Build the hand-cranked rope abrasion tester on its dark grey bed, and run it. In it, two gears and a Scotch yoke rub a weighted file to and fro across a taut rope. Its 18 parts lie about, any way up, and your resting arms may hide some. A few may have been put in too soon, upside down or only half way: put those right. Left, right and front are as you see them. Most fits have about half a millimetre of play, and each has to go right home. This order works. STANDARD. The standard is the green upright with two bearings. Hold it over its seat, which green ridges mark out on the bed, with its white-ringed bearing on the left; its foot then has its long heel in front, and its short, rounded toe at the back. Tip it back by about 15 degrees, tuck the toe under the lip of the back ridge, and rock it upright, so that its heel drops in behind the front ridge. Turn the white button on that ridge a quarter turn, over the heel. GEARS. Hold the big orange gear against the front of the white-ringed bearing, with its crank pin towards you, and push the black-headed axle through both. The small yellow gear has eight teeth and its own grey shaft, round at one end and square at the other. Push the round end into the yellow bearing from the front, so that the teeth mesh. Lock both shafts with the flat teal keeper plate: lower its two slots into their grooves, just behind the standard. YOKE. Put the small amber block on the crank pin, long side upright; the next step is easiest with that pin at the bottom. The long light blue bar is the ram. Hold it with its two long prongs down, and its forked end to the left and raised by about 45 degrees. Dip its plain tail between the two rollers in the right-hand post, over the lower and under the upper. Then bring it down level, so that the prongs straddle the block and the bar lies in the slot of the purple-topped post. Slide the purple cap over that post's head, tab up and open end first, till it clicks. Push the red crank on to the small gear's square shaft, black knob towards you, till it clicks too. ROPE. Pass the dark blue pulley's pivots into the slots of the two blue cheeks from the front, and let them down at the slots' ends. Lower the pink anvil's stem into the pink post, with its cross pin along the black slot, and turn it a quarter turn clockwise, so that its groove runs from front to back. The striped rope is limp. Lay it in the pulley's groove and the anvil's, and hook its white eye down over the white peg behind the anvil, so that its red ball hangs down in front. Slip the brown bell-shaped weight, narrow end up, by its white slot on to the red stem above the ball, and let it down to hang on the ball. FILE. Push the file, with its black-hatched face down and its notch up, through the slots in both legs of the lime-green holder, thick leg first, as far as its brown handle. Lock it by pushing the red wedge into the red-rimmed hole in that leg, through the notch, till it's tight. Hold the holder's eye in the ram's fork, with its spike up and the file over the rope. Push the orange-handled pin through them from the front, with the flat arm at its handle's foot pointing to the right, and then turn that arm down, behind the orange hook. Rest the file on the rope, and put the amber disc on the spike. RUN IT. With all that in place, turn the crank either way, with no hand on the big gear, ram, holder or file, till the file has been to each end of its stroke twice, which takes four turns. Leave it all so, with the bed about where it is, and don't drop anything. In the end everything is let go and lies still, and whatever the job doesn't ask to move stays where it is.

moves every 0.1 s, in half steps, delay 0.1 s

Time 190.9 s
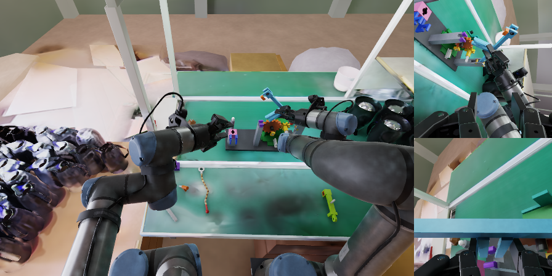C550 R582672431454550573573569498037 L516630368571540558536409520040

R516528499498500492490
R516530497498500492490
R516530497500500492490
R516532497500500490490
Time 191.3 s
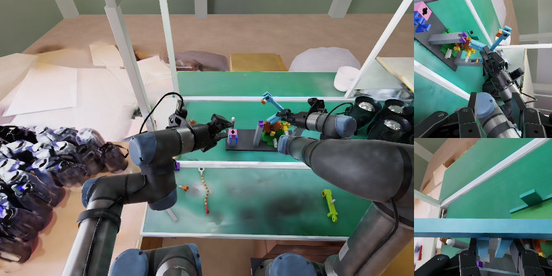C550 R585677431457553573576565498037 L516630368571540558536409520040

R516528499500500490490
R512518498498500492490
R510518498499500494490
R510520498499500494490
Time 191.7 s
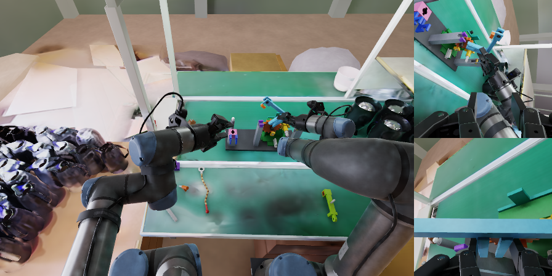C550 R587681431460555573580560498037 L516630368571540558536409520040

R510520498498500492490
R510518498498500492490
R510516498498500492490
R508516498501500494490
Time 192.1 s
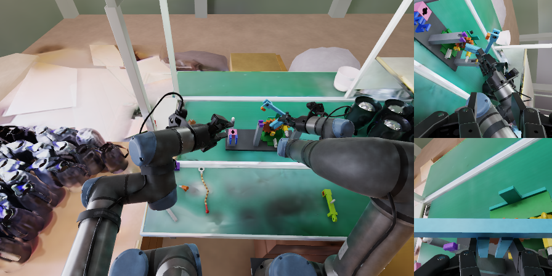C550 R589683431463558573582556497037 L516630368571540558536409520040

R508516498
R506514499499500496490
R508512498499500494490
R506510499499500494490
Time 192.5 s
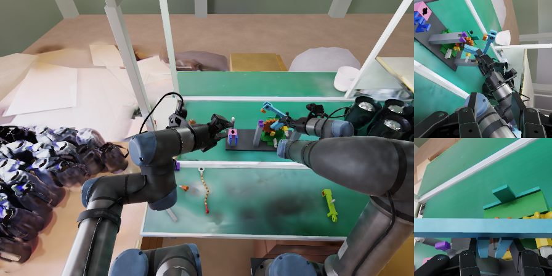C550 R591686431465559573584554497037 L516630368571540558536409520040

R504508499
R504508499499500496490
R504508499
R504506499
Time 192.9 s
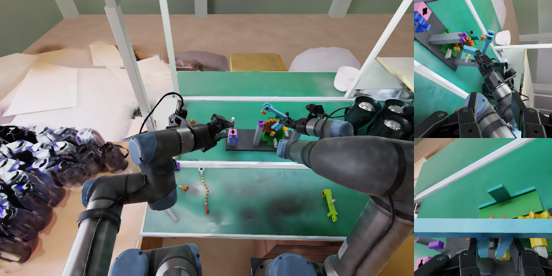C550 R592687431466560573585552497037 L516630368571540558536409520040

R502506498500500498490
R502506498501500496490
R504508497
R502508500499500496490
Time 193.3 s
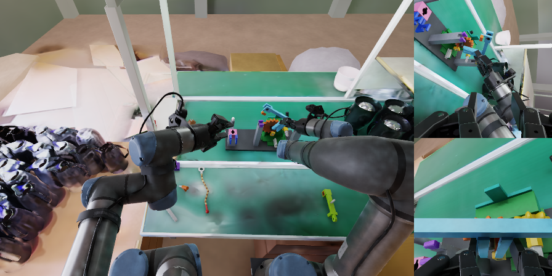C550 R592687431468560573586550497037 L516630368571540558536409520040

R502508500499498496490
R502508500499498494490
R502504500
R502506500499500496490
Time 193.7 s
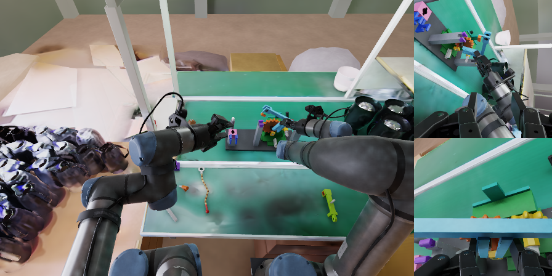C550 R593689431469561573588548497037 L516630368571540558536409520040

R502504500
R502506500499500496490
R502506500499500496490
R502506500
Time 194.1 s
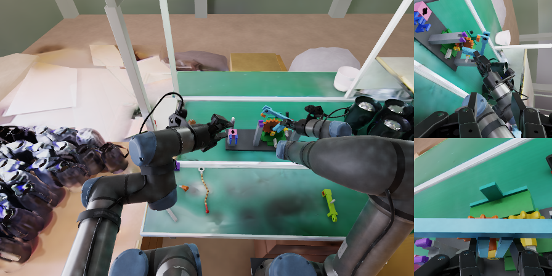C550 R593689431470562573588547497037 L516630368571540558536409520040

hold
hold
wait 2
R498502498499500496490
R495502497
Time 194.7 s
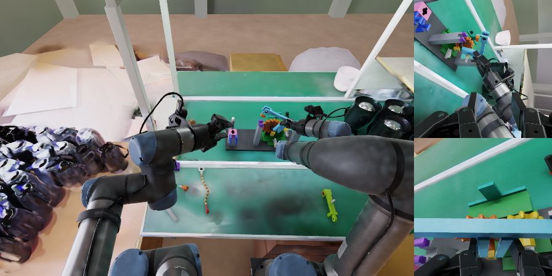C550 R593690431471562573589545497037 L516630368571540558536409520040

R493502497499498494490
R491502498499498494490
R492502500499498494490
R492500500499498494490
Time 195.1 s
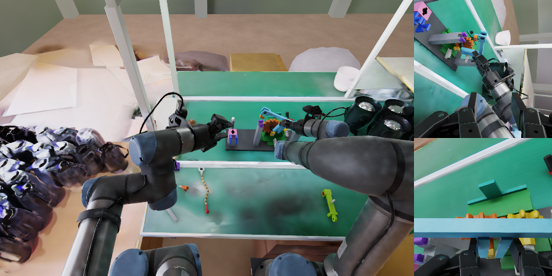C550 R593690430473564572591542497037 L516630368571540558536409520040

R494500499
R493500497499498494490
R494500499
R492502500499498494490
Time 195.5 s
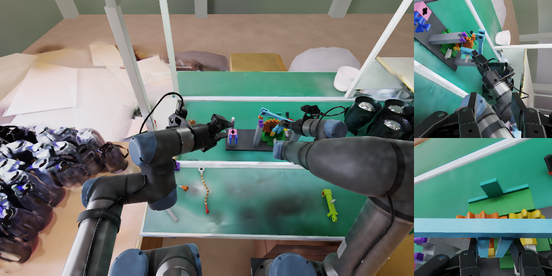C550 R592690430474565571592539498037 L516630368571540558536409520040

R494502499499498494490
R492502500500498492490
R492502500501500494490
R492502500501500494490
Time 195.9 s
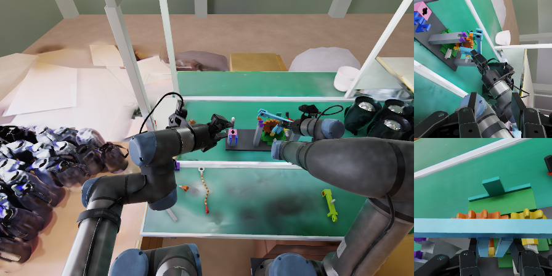C550 R591691431477566571593536498037 L516630368571540558536409520040

R494500499
R494500499501500494490
R496502499
R494502499499500494490
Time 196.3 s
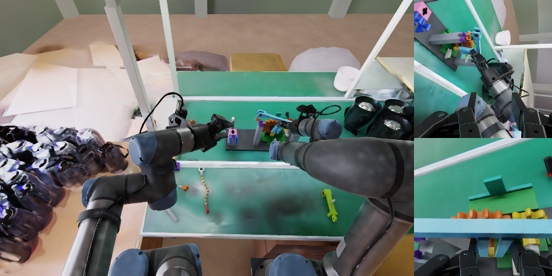C550 R590691431479567571594533497037 L516630368571540558536409520040

R496502499499498496490
R493502497499498494490
R494502499501500494490
R492502500501500494490
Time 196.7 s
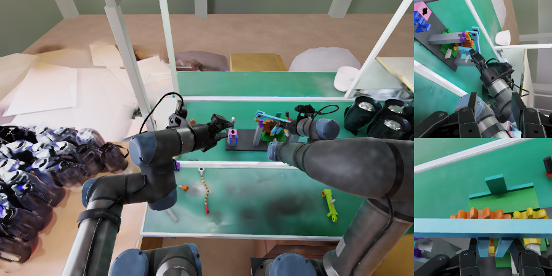C550 R590692430480568571595530498037 L516630368571540558536409520040

R494502499
R494502499499500496490
R494502499499500494490
R496502499
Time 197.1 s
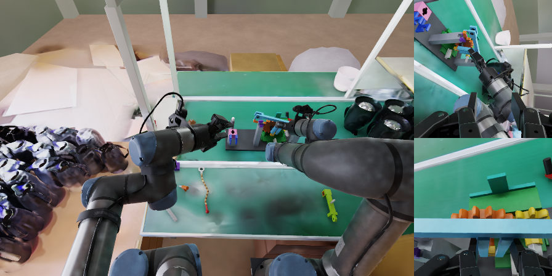C550 R589692431483568571596527497037 L516630368571540558536409520040

R496502499501498496490
R496502499501500496490
R494504499501500494490
R494504499
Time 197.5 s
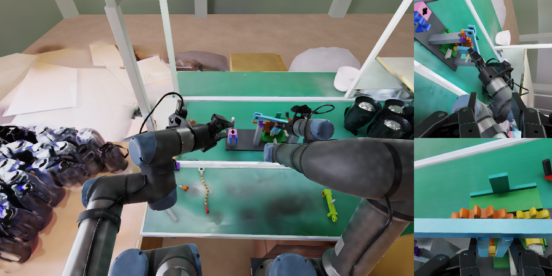C550 R588693431485569571597524497037 L516630368571540558536409520040

R494504499499498494490
R494502499
R493504497499500494490
R494502499501500494490
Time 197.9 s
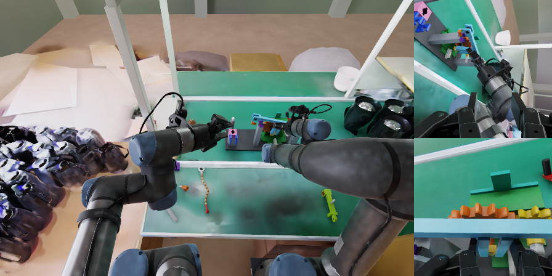C550 R587694431487570571598521497037 L516630368571540558536409520040

R494502499
R496502499
R496502499499500496490
R496504499
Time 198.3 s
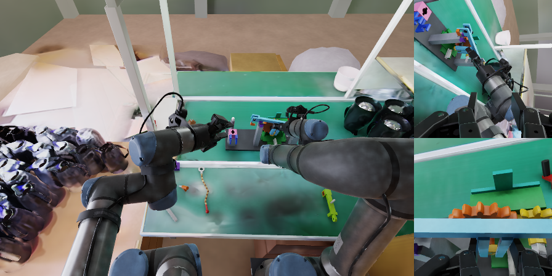C550 R587694431489570571598518497037 L516630368571540558536409520040

R494504499499500494490
R494504499501498496490
R494504499501498494490
R496504499501500494490
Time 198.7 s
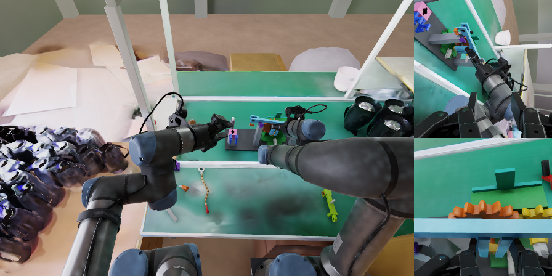C550 R586695431491570571599515498037 L516630368571540558536409520040

R494504499499500494490
R496504499
R496504499499498496490
R496506499
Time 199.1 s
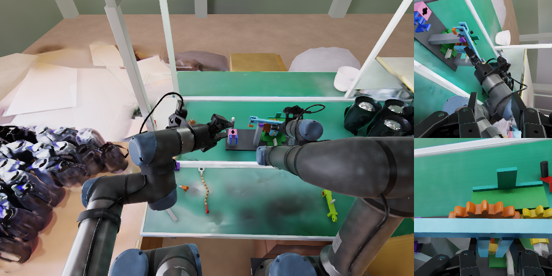C550 R586695431493570571599512498037 L516630368571540558536409520040

R496508499499500494490
R495508497
R495510497499500494490
R500500500500500500490
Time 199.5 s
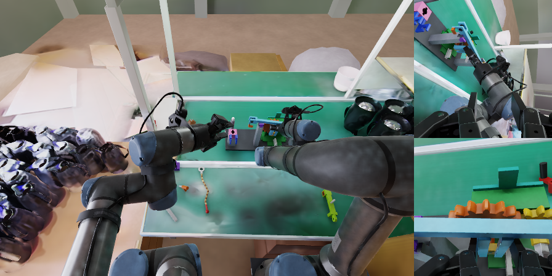C550 R585696431495571571599510497037 L516630368571540558536409520040

R500500500
hold
hold
R500500498498500502490
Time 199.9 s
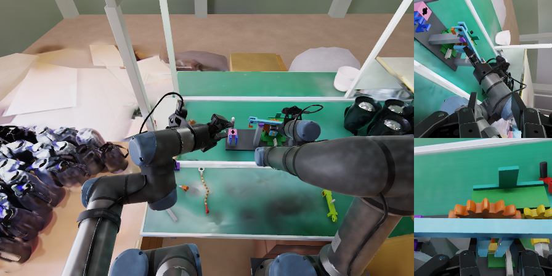C550 R586696431495570571599510497037 L516630368571540558536409520040

R499498496497498507490
R502498498
hold
hold
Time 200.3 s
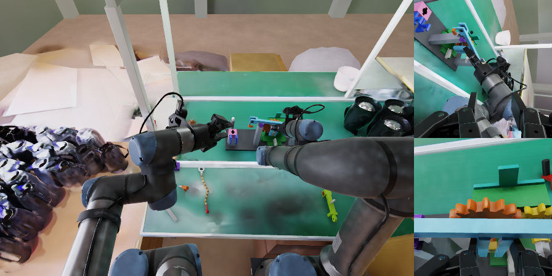C550 R586696430492571570599513498037 L516630368571540558536409520040

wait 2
R498502500501500496490
R498504500501502494490
R496504499501502494490
R496506499499500494490
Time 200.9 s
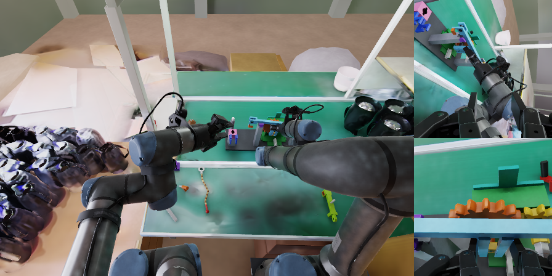C550 R586696431495571570599510497037 L516630368571540558536409520040

R496506499499500494490
R496506499498500492490
R496504499501500494490
R496504499501500494490
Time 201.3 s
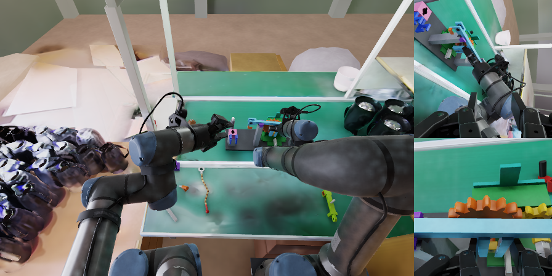C550 R585697431498571570600506497037 L516630368571540558536409520040

R496504501
R496506501499500494490
R496506501
R496506499499500494490
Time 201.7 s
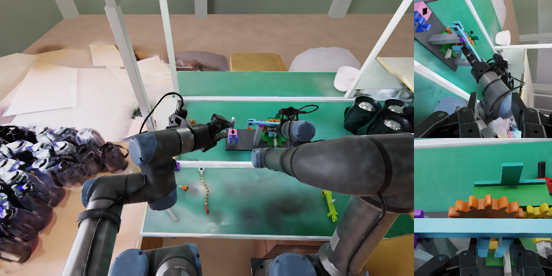C550 R585698431500572570600503497037 L516630368571540558536409520040

R496506499499500494490
R496506499501500494490
R496506499
R496506499501500496490
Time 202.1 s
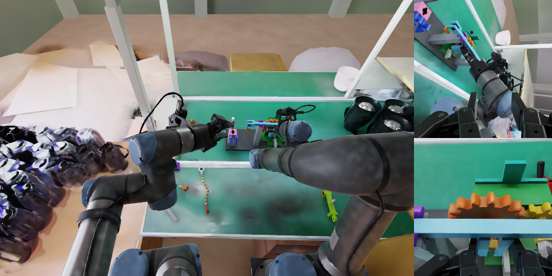C550 R584698431502571570600500497037 L516630368571540558536409520040

R498506498499500494490
R498506498
hold
hold
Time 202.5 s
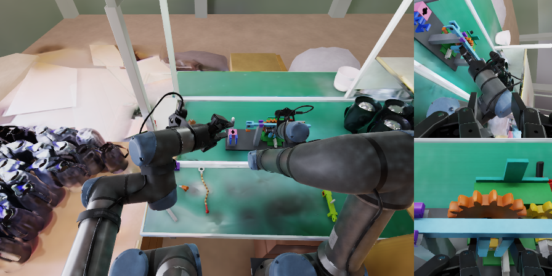C550 R584699431504572570600497497037 L516630368571540558536409520040

hold
R498500500500500500522
R498500500500500500522
R500500500500500500522
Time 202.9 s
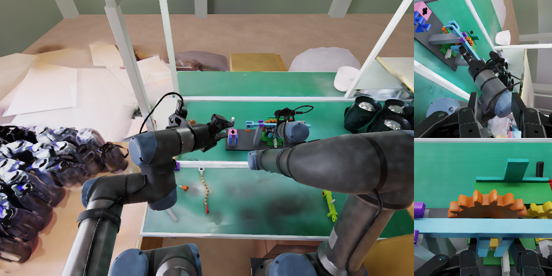C550 R584699431504572570600497497048 L516630368571540558536409520040

R500500500500500500516
hold
hold
hold
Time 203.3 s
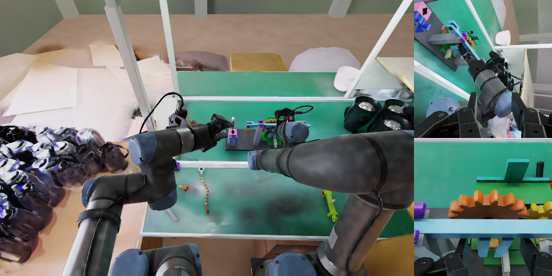C550 R584699431504572570600497497059 L516630368571540558536409520040

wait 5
R500488488
R499474474
R496454454
R495442446
R496458462
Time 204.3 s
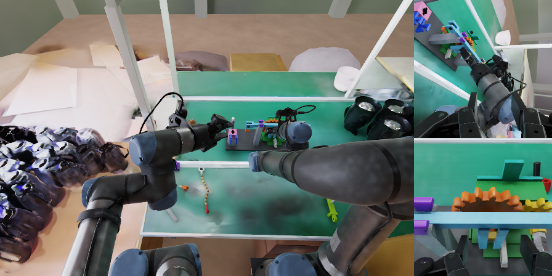C550 R583693424504572570600497497059 L516630368571540558536409520040

R499480484
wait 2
R500500498
R500498498
R499496496
R500496498
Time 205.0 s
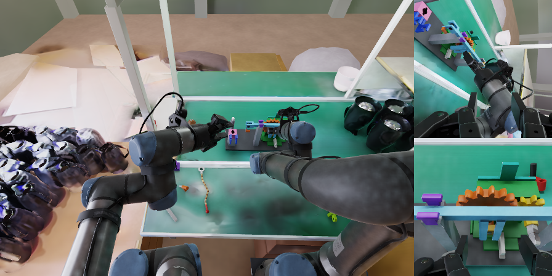C550 R583690422504572570600497497059 L516630368571540558536409520040

hold
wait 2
L498502500
L495508505496496499500
L490516512491492496500
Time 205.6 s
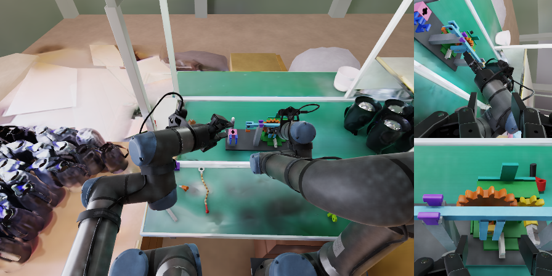C550 R583690422504572570600497497059 L516630368571540558536409520040

L486526519484486493500
L481536526478482490500
L474546532473478489500
L471554537469474488500
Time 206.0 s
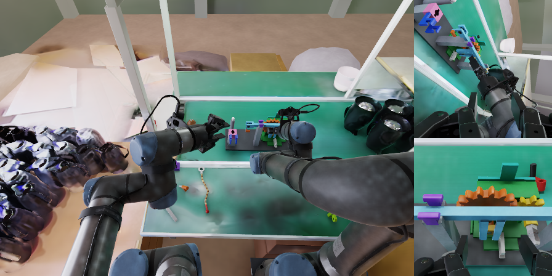C550 R583690421504572570600497497059 L512637373566545560527411537040

L465560538467470487500
L462566541464464483500
L457572540461462482500
L454578542461458482500
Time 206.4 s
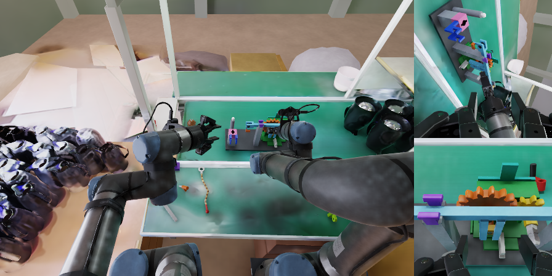C550 R583690421504572570600497497059 L505648380558552563507420560040

L451582541459456480500
L449588537459452480500
L446590534459450478500
L441592531461446478500
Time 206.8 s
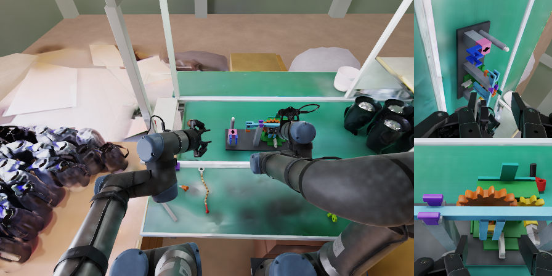C550 R583690421504572570600497497059 L495664387546562564477439576040

L440592527461444478500
L439592521463442477500
L438592517465442479500
L437590513467440478500
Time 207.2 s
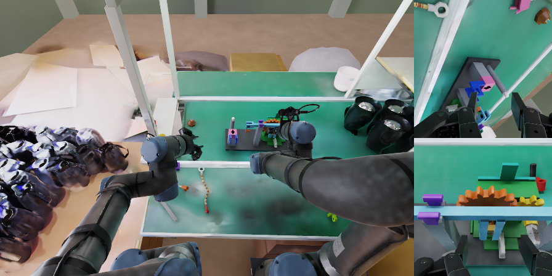C550 R583690421504572570600497497059 L486678391534570563446459574040

L438588509469440480500
L440584504472440481500
L441582500474442483500
L444576495478442484500
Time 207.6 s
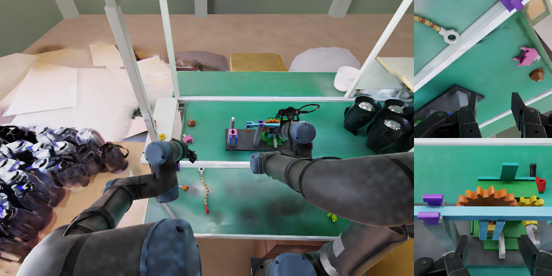C550 R583690421504572570600497497059 L474695392518579559416482550040

L445572491480444484500
L449566488483446485500
L452560487485452487500
L459554488488454490500
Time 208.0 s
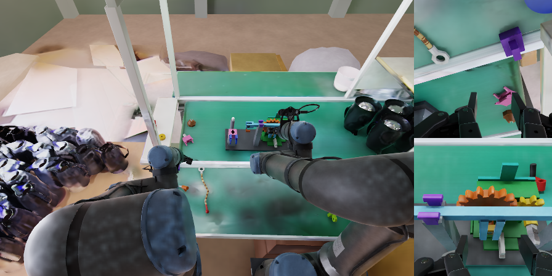C550 R583690421504572570600497497059 L465705390508583555403493525040

L463548487488460492500
L467542487491464494500
L473534487492470493500
L477528488495474495500
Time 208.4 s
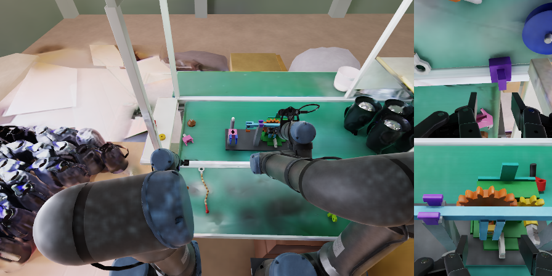C550 R583690421504572570600497497059 L459713388498587550400498500040

L484520493497482496500
L489512494498490498500
L495506497
hold
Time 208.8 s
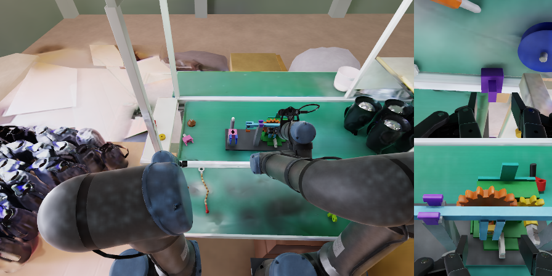C550 R583690421504572570600497497059 L457715387496587549400499494040

hold
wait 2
L499512506508500500500
L500522508515500501500
L500534508518500500500
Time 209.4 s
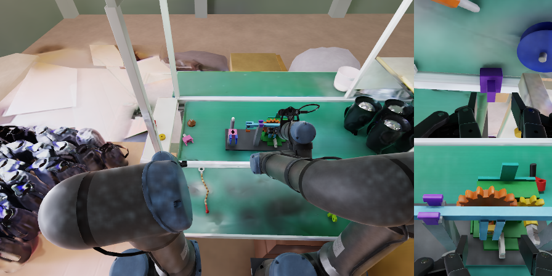C550 R583690421504572570600497497059 L457717388496585553400499494040

L501524506512500500500
L501524506512500500500
L502526508515502501500
L502534508516502501500
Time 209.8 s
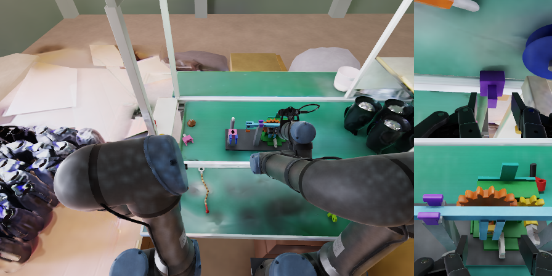C550 R583690421504572570600497497059 L457722390496579562400500494040

L499532513510502500500
L499528516
L498526521
L500526520
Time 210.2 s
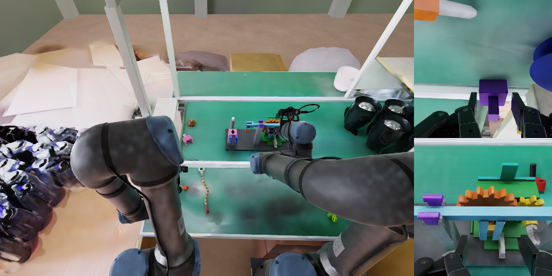C550 R583690421504572570600497497059 L456727393496577564400500494040

L499522516
L502512508500500500460
L500504502500500500460
L502500500500500500461
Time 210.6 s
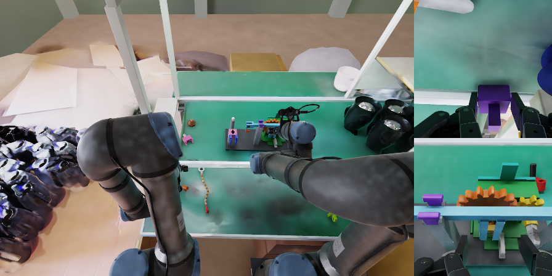C550 R583690421504572570600497497059 L456729394496577564400500494035

L500500500500500500466
L500502500500500500466
L500502500500500500466
hold
hold
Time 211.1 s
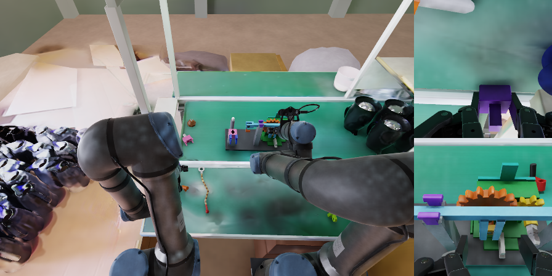C550 R583690421504572570600497497059 L456729394496577564400500494035

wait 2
L505482495
L510464490
L521444481
L524442479
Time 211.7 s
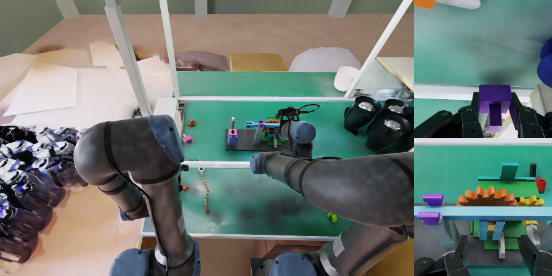C550 R583690421504572570600497497059 L458724393496577564400500494035

L528440476
L526440476
L517460484
L509482494
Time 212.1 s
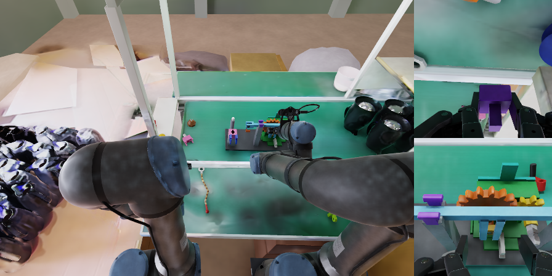C550 R583690421504572570600497497059 L463714389496577564400500494035

hold
hold
hold
hold
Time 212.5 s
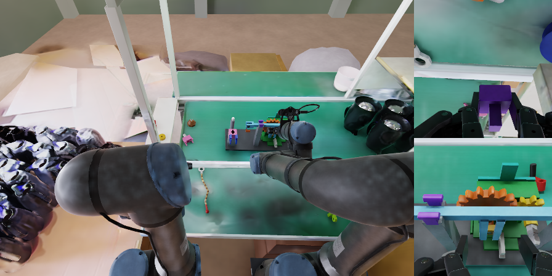C550 R583690421504572570600497497059 L463714389496577564400500494035

R500500502
R503500504496498501500
R504500509492496502500
R507500515487496505500
R510498518485494505500
R514496519481494506500
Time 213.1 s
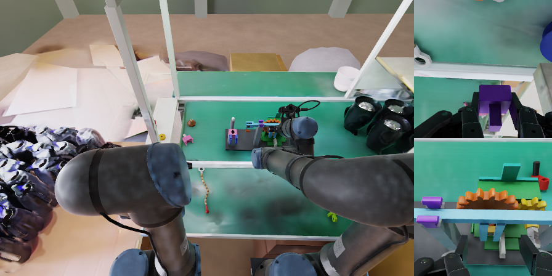C550 R584689424500577564600500500059 L463714389496577564400500494035

R516492519479492508500
R518486519478492511500
R521480514476492513500
R524470509475492516500
